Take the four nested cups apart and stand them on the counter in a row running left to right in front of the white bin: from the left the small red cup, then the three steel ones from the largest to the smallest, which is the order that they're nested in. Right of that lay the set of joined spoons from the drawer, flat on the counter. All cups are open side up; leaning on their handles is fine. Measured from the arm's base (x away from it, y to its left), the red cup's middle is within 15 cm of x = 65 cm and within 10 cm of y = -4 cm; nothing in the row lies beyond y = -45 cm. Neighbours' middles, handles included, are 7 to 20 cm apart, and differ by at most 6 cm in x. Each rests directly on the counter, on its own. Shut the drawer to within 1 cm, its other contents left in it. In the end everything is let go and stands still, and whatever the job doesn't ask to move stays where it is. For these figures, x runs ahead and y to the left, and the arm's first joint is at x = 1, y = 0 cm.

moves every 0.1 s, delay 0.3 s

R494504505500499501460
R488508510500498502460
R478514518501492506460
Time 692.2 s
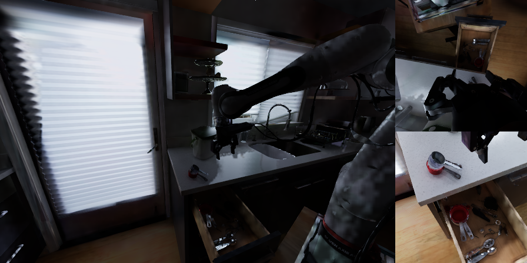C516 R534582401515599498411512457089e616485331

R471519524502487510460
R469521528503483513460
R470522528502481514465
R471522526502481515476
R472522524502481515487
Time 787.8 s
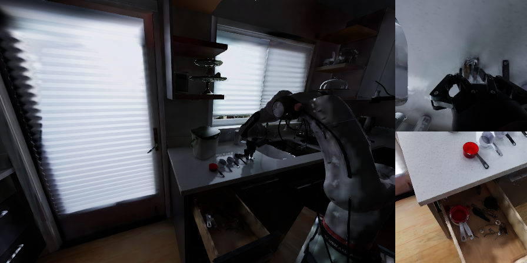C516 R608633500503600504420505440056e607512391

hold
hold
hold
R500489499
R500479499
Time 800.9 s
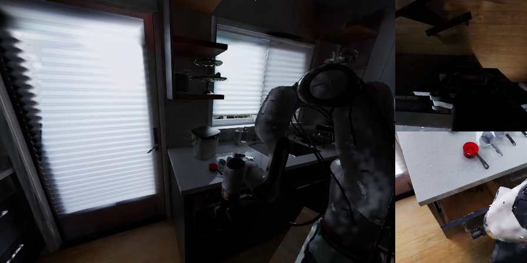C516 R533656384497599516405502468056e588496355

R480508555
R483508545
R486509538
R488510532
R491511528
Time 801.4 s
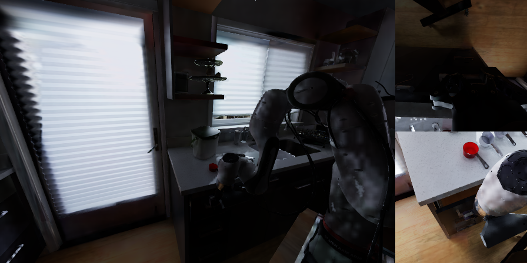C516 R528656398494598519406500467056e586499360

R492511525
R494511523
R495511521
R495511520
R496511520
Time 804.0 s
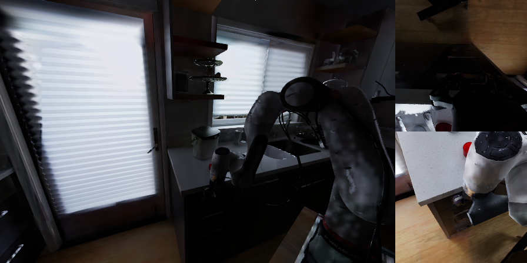C516 R521652409493598518406500466056e587501365

R516495486
R513498488
R512498488
R509497490
R506496493
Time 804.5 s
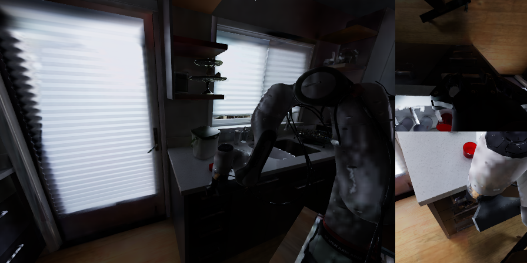C516 R524648405494598519406500466056e592496360

R502496496
R500498499
hold
R498501501
R498502501
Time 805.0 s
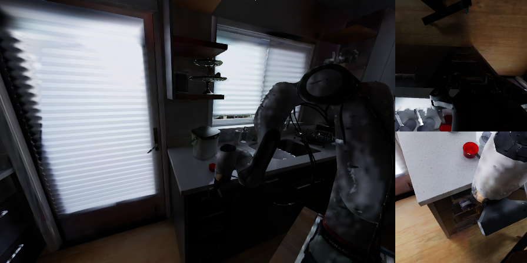C516 R527646402494598518406501466056e593495358

R498502501
R498502501
R498502501
R498502501
R498502501
R498502501
R498502501
R498502501
R498502501
R498502501
R498501501
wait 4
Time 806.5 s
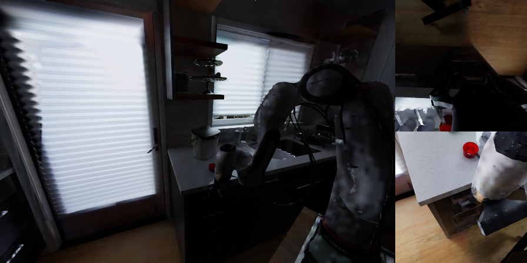C516 R526647403494598518406501466056e593495358

hold
hold
hold
hold
hold
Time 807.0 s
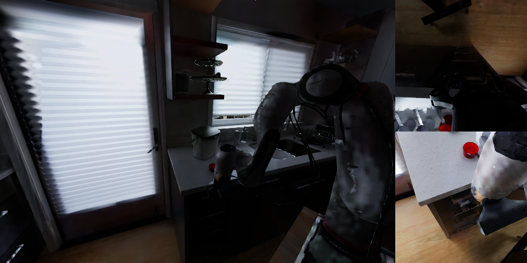C516 R526647403494598518406501466056e593495359

hold
hold
hold
hold
hold
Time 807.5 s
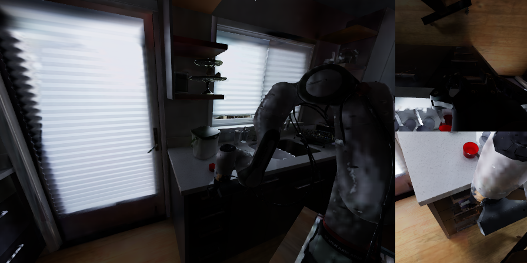C516 R526647403494598518406501466056e593495359

hold
hold
hold
hold
hold
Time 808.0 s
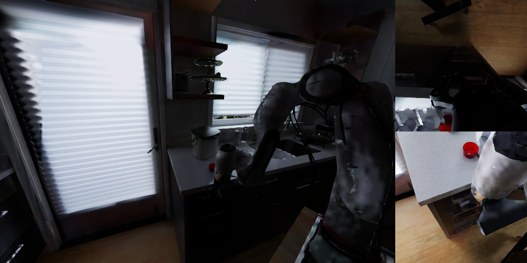C516 R526647403494598518406501466056e593495359

done
